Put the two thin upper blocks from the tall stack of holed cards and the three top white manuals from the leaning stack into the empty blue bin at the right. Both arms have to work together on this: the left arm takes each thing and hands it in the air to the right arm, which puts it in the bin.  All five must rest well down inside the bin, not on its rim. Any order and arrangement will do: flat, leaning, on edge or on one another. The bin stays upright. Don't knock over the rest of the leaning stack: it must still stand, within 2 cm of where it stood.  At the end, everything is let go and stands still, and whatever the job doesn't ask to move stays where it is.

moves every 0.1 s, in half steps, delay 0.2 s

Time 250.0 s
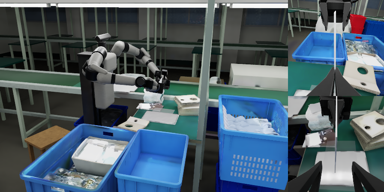C519 R525632662521542588596508473044e425591615 L531639690474504404404490526001e491596797

R500510513 L495498491
R500510511 L494500489
R500510513 L494498489
R500510513 L494498489
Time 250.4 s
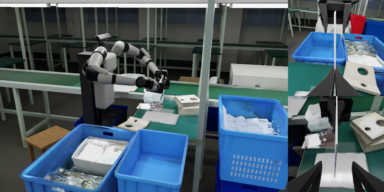C519 R525632664521542588596507473044e425592615 L531639689474504404404490526001e492596797

R500510513 L494498489
R502510510 L494498489
R502512510 L492498490
R500512513 L494500489
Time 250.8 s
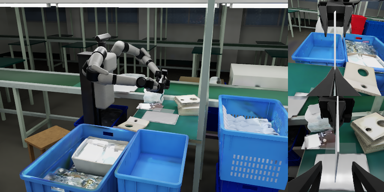C519 R525633665521542588596507473044e426592615 L531638688474504404404490526001e492596796

R500512511 L494500489
R501508508498500501460 L493502492
R500506504498500501460 L494502496
R499506503498498501470 L495502498
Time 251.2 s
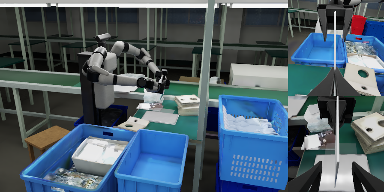C519 R526634667521542588596507473030e426593615 L530637687474504404404490526001e492596796

R499504503498500501490 L497502497
R501504502 L495502498
R498504501 L495502498
R498504501 L495500498
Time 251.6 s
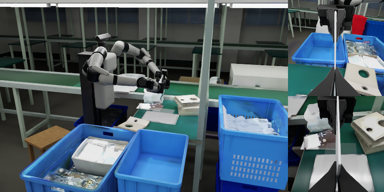C519 R526634667521542588596507473002e426593615 L530638687474505404404491525001e492596796

L497498497
hold
L497498497
L497498497
hold
L497498499499502498520
L497500499500502500520
L500500500500500500516
